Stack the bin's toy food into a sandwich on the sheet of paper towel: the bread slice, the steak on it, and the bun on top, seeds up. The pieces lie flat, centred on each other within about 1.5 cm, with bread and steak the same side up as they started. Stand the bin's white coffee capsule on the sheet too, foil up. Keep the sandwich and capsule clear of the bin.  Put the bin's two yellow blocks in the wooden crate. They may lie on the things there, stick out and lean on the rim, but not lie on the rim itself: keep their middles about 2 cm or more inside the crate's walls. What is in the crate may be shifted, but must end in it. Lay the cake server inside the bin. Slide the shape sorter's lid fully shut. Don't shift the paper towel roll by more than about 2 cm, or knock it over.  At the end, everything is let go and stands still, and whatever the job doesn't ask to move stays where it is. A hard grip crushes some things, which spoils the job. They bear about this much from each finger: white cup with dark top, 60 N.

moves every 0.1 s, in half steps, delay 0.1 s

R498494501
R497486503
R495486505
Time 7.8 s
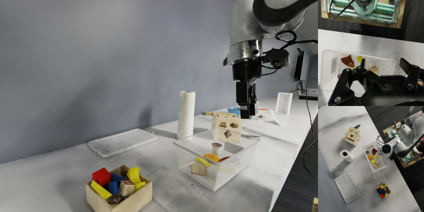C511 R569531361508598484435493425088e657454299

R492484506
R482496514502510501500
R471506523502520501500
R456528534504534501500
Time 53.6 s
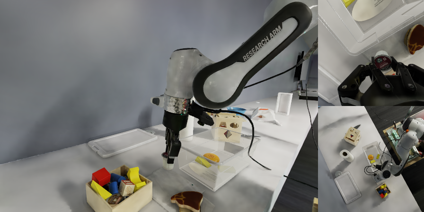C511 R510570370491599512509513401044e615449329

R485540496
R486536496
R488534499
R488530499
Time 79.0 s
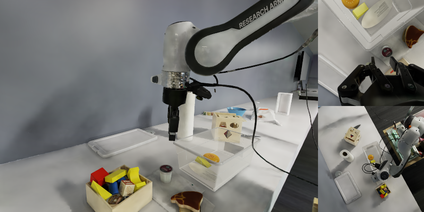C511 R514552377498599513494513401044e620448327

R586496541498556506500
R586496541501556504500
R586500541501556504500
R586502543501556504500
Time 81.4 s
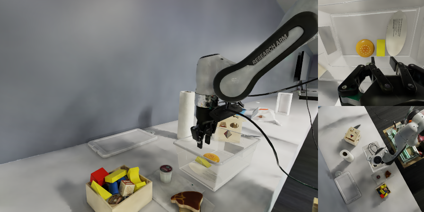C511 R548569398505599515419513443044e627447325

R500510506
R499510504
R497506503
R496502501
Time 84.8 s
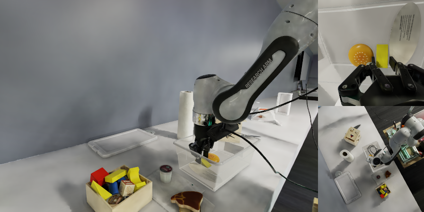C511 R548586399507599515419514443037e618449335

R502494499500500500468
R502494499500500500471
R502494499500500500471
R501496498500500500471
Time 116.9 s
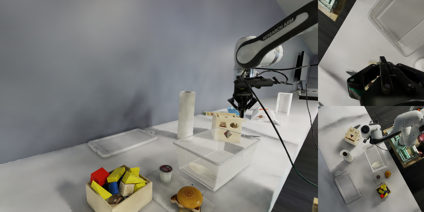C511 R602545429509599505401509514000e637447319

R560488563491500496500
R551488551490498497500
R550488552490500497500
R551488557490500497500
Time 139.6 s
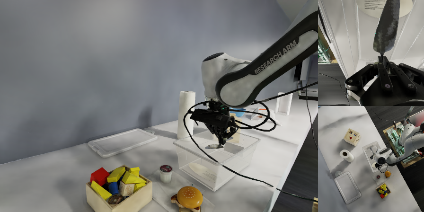C511 R568567397529592525434500575009e617452299

R482574499497510505491
R483562502497506505491
R484552504497502505491
R484548504
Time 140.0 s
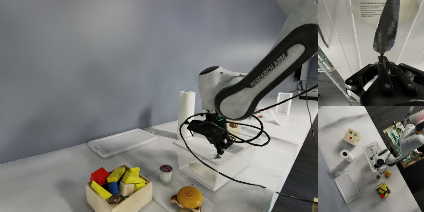C511 R567577397530593522439501579009e613450307

R485544502
R485534502
R485530502
R487528503
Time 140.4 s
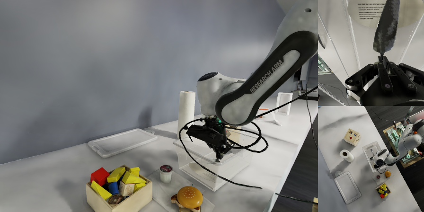C511 R567581397530593522439501579009e612450312

R487528503
R487528501
R487526501
R487524501
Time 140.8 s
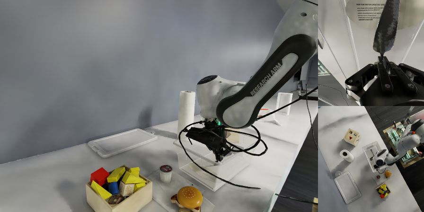C511 R567584397531593522439501579009e611450314

R487518501
R487514501
R487512503
R487510503
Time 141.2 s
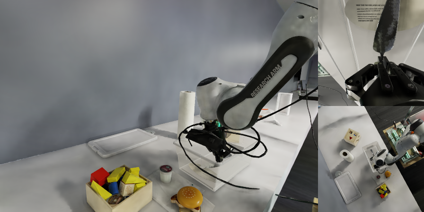C511 R567585397530593522439501579009e611450316

R487510503
R489508501
R494506500
R496502501
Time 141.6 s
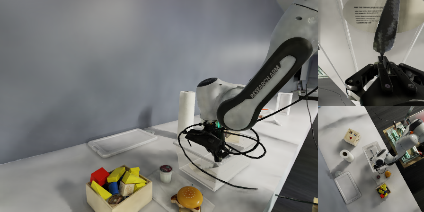C511 R565586397529593522439500579009e611450317

hold
hold
hold
hold
R498498499502500501521
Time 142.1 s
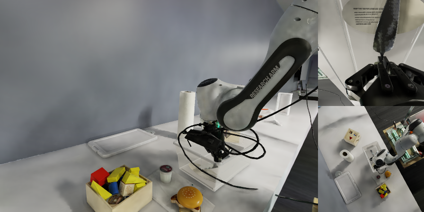C511 R565587397528594521439500579009e611449318

R498498499502500501521
R500498500502500501521
R500498500501500498512
hold
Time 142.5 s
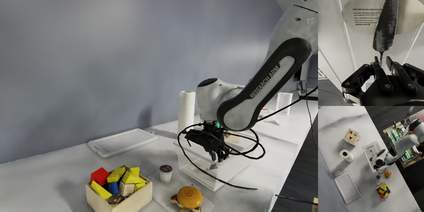C511 R565586397528594522439500579028e611449318

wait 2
R504498501
R504498501
R504498501
R504498499
R504498499
R504470499
R502440499
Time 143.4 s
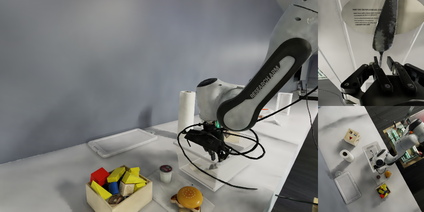C511 R565586397528593522439500579030e611450317

R501392498
R497356497
R495332495503496503540
R496322491503496503540
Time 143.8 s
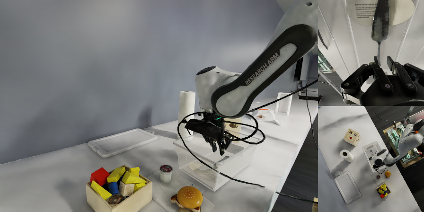C511 R565573398530593520440502580031e613450308

R499322487501496504540
R500328485499496504540
R497362487497496505538
R495396486497496505529
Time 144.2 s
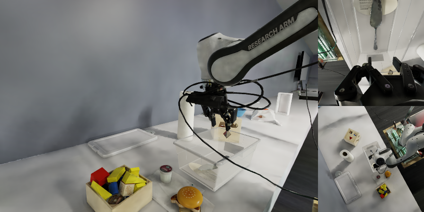C511 R566547399531592523441500580063e618453294

R495444486494496507520
R495478486492496506511
R495498486492494506500
R493504488492494506500
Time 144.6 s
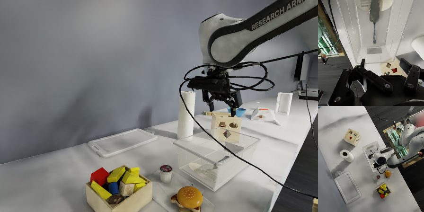C511 R566537399531592525441499580088e619455290

R493504488492496506500
R493504488492496506500
R494504490493496504500
R498502493495498503500
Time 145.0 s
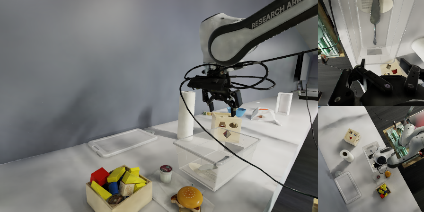C511 R565537398530593523440500580088e619455290

R499504496
R499504498
R500504500
hold
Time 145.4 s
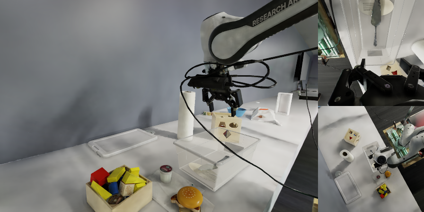C511 R565537397529593522439500579088e620454290

hold
hold
hold
hold
hold
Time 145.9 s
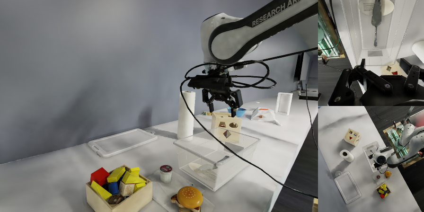C511 R565537397529593521439501579088e620454290

hold
hold
hold
hold
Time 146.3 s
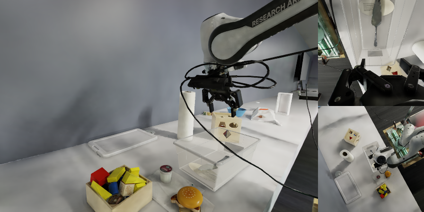C511 R565537397529593521439501579088e620454290

hold
hold
hold
hold
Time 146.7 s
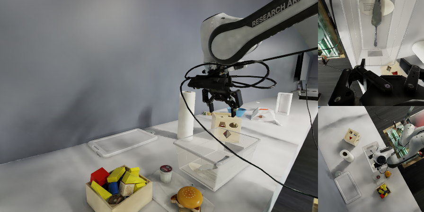C511 R565537397529593521439501579088e620454290

hold
hold
hold
hold
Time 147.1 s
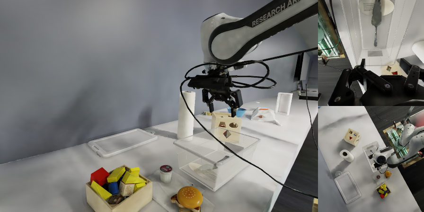C511 R565537397529593521439501579088e620454290

done
